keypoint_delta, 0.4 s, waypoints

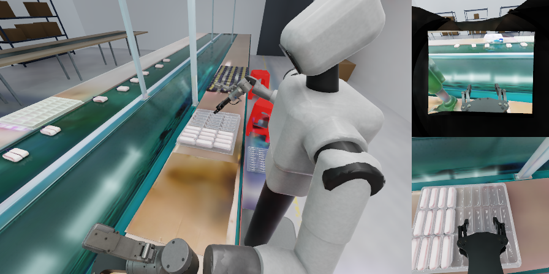R 74 562 1025, -65 74 17, 27 1 96, 72. L -294 484 132, -96 26 10, 10 0 100, 72. Camera 684, 0 62 79, 100 0 0

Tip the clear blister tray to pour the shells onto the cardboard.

R509501511504505501506504501 L500500499501500502499500502
